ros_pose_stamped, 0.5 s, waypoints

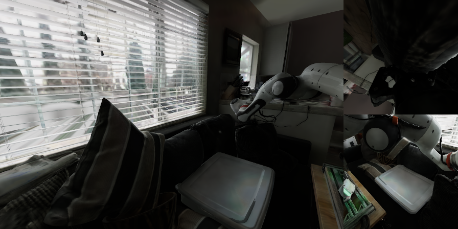R 504 -647 442, -28 -56 -78, 93 2 -36, 87. Camera 218 712 858, 66 -72 -22, -74 -67 -2
pose: {position: {x: 0.5043, y: -0.6474, z: 0.4423}, orientation: {x: 0.620, y: 0.710, z: -0.322, w: 0.083}}
gripper: {position: 0.0872}

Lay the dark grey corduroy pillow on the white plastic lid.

pose: {position: {x: 0.5084, y: -0.6444, z: 0.4399}, orientation: {x: 0.617, y: 0.716, z: -0.320, w: 0.066}}
gripper: {position: 0.0241}
